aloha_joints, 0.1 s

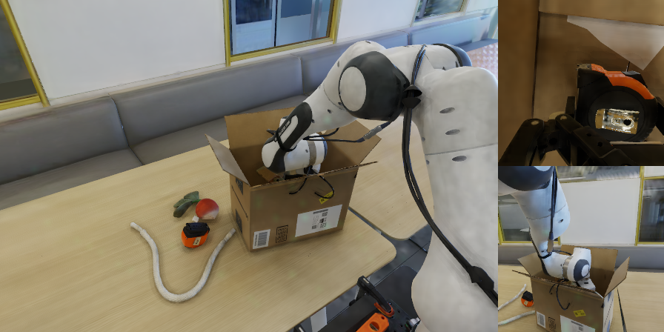R joints -12 38 0 -112 2 140 84, 552 -110 37, -17 7 -98, 98 -12 -18, 70. Camera -30 429 790, 69 -44 -58, -53 -85 0
[-0.208, 0.667, 0.002, -1.953, 0.033, 2.439, 1.467, 0.83]

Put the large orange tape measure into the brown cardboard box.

[-0.220, 0.681, 0.011, -1.961, 0.044, 2.479, 1.451, 0.36]
